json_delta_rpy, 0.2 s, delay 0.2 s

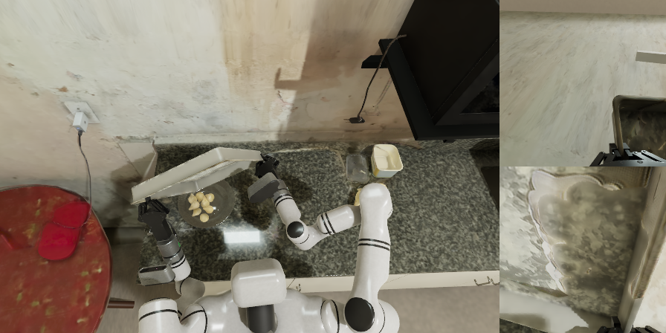R 503 -25 202, 92 26 -29, 38 -77 51, 8. L 305 305 340, 60 26 75, 4 -95 30, 8. Camera -22 25 1071, 49 -1 -87, -3 -100 -1

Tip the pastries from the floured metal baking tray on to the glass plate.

{"right": {"position": {"x": 4.5, "y": -8.8, "z": 7.4}, "rotation": {"roll": -0.4, "pitch": 2.4, "yaw": -2.3}, "grip": 0.00}, "left": {"position": {"x": 23.7, "y": -0.4, "z": 11.1}, "rotation": {"roll": -0.4, "pitch": 2.1, "yaw": -2.3}, "grip": 0.00}}
